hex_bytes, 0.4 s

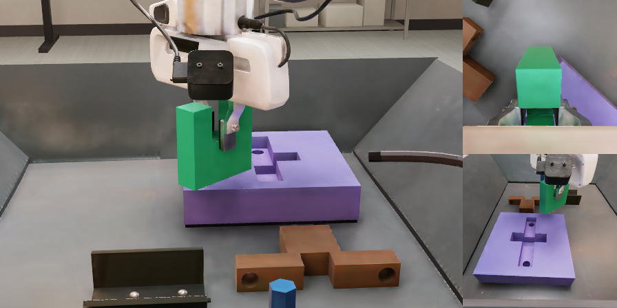R -18 277 815, 0 100 0, -71 0 71, 30. Camera 403, 0 34 94, 100 0 0

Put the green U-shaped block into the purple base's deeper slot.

57C8E780C80B7F9B98FFF
